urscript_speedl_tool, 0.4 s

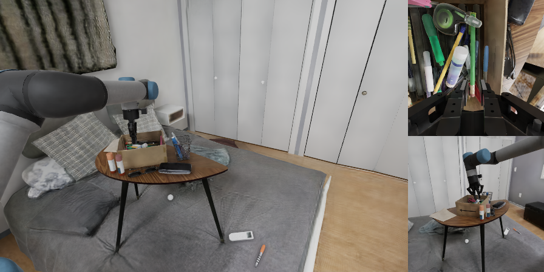R -358 445 951, 3 98 -20, 21 -21 -96, 18. Camera 572, -1 41 91, 100 2 0

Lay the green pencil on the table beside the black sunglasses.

speedl(in_tool([0.003, 0.001, 0.000, 0.00, -0.01, 0.00]), a=5)
rq_move(201)
